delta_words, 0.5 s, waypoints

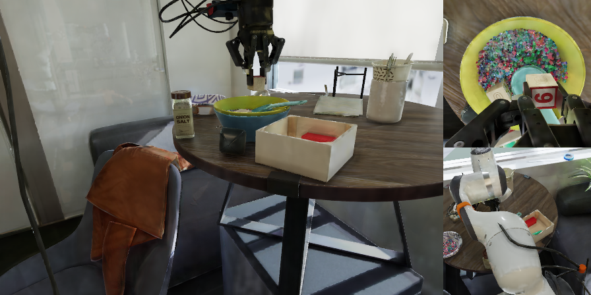R 76 90 636, 1 100 -7, 93 2 36, 30. Camera 215, -2 37 93, 100 5 0

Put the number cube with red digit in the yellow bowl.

R left 6 down 40 away 24 tipnear 2 cw 6 tipright 1 close 29
